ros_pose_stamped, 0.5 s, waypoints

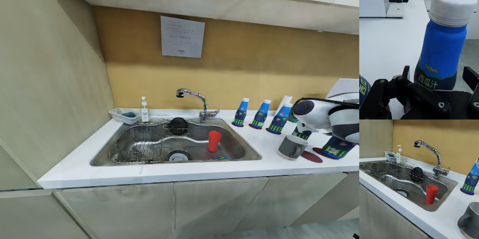R 436 -507 117, -9 -90 -42, -100 8 2, 88. Camera 122 382 379, 89 -13 -43, -12 -99 5
pose: {position: {x: 0.4363, y: -0.5073, z: 0.1166}, orientation: {x: 0.575, y: -0.616, z: 0.357, w: 0.403}}
gripper: {position: 0.0875}

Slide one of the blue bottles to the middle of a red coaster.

pose: {position: {x: 0.4372, y: -0.5267, z: 0.1068}, orientation: {x: 0.573, y: -0.618, z: 0.367, w: 0.394}}
gripper: {position: 0.0876}
